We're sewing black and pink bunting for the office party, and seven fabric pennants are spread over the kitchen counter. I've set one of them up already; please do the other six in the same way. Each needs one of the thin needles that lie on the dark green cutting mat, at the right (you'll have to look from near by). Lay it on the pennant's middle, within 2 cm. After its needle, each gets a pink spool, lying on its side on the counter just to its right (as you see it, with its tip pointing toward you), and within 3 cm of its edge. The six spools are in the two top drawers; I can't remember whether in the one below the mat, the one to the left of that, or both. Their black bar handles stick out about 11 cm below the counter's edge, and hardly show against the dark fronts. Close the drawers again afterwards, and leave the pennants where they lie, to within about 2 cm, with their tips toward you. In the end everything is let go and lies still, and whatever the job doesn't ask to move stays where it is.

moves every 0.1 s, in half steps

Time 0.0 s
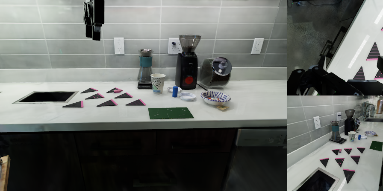C523 R462507377487599500450494586088e384439295

R518522509501500498460
R537542517500498497460
R555562523501498496460
R565574526499498494460
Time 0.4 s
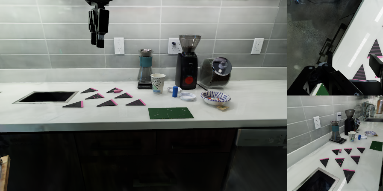C523 R465511379488599500450494586066e386439296

R572576523499496494460
R573574522499494494467
R573570522499494494476
R573568522499494494486
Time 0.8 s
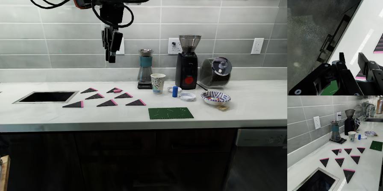C523 R475524384490599500449495586027e395439303

R575566523500494493495
R577564524500494493500
R578562525500494493500
R579562528500494493500
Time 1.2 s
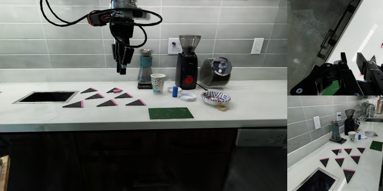C523 R484535387492600500448496586024e402441308

R580562529500494493500
R580562529499494494500
R582564531499494494500
R583564532499494494500
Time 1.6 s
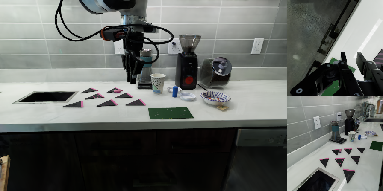C523 R493546391494600500447497585024e410444314

R583564532500494493500
R583564532500494493500
R580560529500496493500
R573552526499496494500
